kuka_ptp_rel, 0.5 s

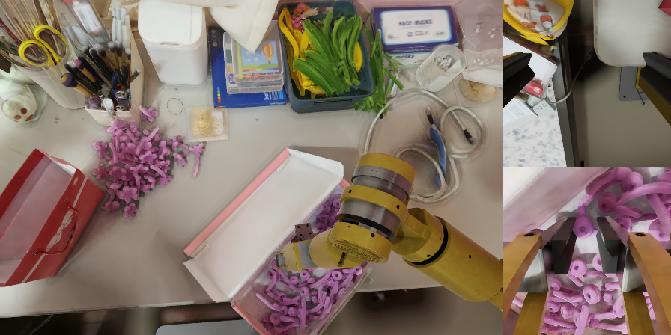R joints -43 74 46 -90 44 114 55, 356 -184 18, 0 1 -100, 11 -99 -1, 19. L joints 34 50 -63 -114 -79 136 -68, 339 482 150, -3 0 -100, -3 -100 0, 91. Camera 332 -49 774, 28 -8 -96, -6 -100 6

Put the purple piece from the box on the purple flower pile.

R: PTP_REL {A1 0.40, A2 0.17, A3 0.06, A4 -0.09, A5 0.10, A6 0.43, A7 0.22}
R: GRIP(6.6)
